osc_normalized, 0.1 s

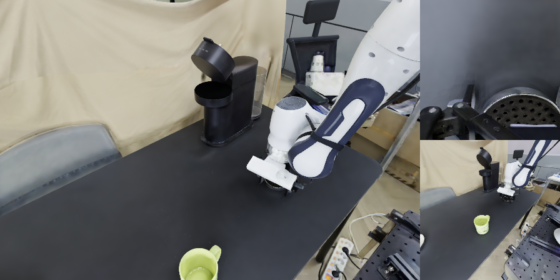R 479 -111 -1, 1 -4 -100, 97 26 0, 84. Camera 175 404 663, 61 -48 -63, -62 -78 0

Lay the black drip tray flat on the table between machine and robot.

[0.000, 0.000, 0.000, 0.000, 0.000, 0.000, -1.00]
